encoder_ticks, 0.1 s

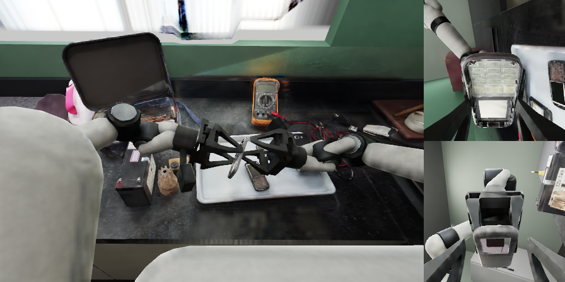R joints -33 59 -57 -101 105 42 -63, 391 -31 161, -2 96 28, 11 28 -95, 61. L joints -26 60 -39 -121 -54 -56 2, 365 7 169, -12 -95 -29, 10 28 -95, 44. Torso joints 688. Base. Camera 66 59 523, 69 -1 -72, 0 -100 1
1668,2714,1396,901,3240,2530,1329,61,1753,2734,1607,672,1430,1407,2073,44,688,0,0,2048

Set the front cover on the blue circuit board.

1666,2711,1393,896,3247,2527,1340,62,1753,2734,1607,672,1430,1407,2073,40,688,0,0,2048
